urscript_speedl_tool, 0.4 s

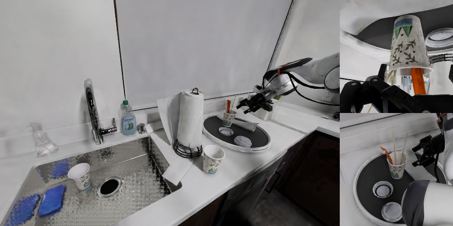R 522 329 806, -77 63 -7, 8 -1 -100, 88. Camera 473, 2 42 91, 100 -5 0

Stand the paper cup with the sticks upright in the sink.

speedl(in_tool([0.000, -0.010, 0.123, -0.11, -0.11, -0.09]), a=5)
rq_move(0)
